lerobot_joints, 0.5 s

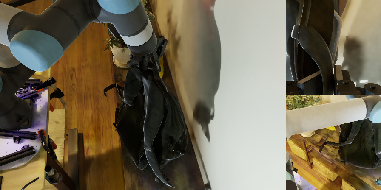R joints -214 -85 88 -104 -73 -144, 591 -153 848, 32 14 -94, 87 34 35, 6. Camera 469 -583 1333, 11 56 -82, 98 -20 0
{"j1.pos": -214.5, "j2.pos": -85.1, "j3.pos": 87.5, "j4.pos": -103.9, "j5.pos": -72.5, "j6.pos": -144.3, "grip.pos": 7}

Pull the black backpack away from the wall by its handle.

{"j1.pos": -219.1, "j2.pos": -89.1, "j3.pos": 90.1, "j4.pos": -99.8, "j5.pos": -70.2, "j6.pos": -154.8, "grip.pos": 0}
